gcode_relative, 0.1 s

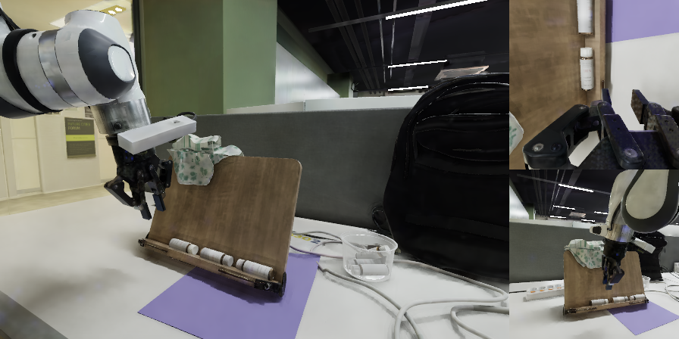R 437 87 149, 29 -2 -96, -95 10 -29, 31. Camera 85 -328 298, 88 45 -12, 46 -89 2

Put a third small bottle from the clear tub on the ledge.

G91 G1 X-3.5 Y0.3 Z1.9 A0.0 B0.0 C0.0 S31.0
